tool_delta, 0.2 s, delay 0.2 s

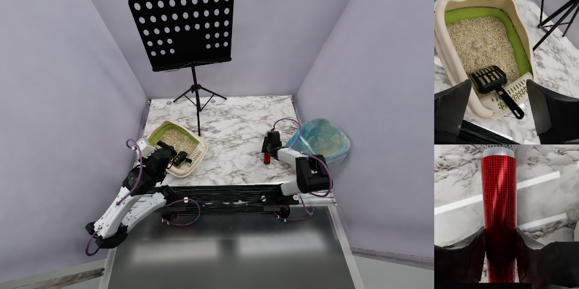R 310 942 468, 13 77 62, 98 0 -20, 40. L -269 705 337, -27 43 86, 77 -44 46, 84. Camera 961, -2 88 47, 100 2 0

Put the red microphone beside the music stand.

R541490467501499497460 L500500500
